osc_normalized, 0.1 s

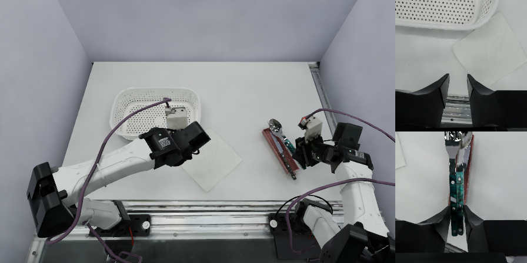R 222 -318 103, 60 31 -74, 46 -89 0, 25. L 212 105 161, 63 6 -77, 10 -100 0, 34. Camera -114 43 856, 50 -1 -87, -1 -100 0

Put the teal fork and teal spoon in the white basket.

[0.000, 0.000, 0.000, 0.000, 0.000, 0.000, 1.00, 0.000, 0.000, 0.000, 0.000, 0.000, 0.000, 0.20]
